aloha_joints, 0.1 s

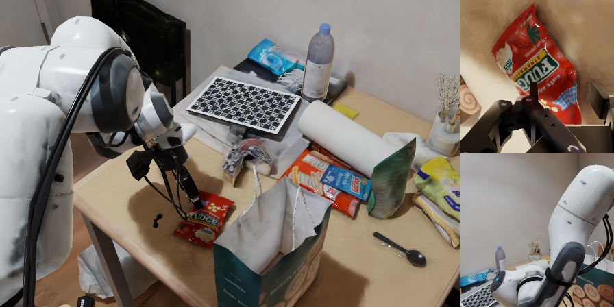R joints 35 42 -2 -106 -30 124 81, 505 207 34, -2 -54 -84, 42 76 -50, 57. Camera -8 -330 971, 54 44 -72, 64 -77 0
[0.603, 0.733, -0.041, -1.847, -0.525, 2.164, 1.419, 0.64]

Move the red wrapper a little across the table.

[0.595, 0.752, -0.045, -1.815, -0.522, 2.156, 1.403, 0.65]
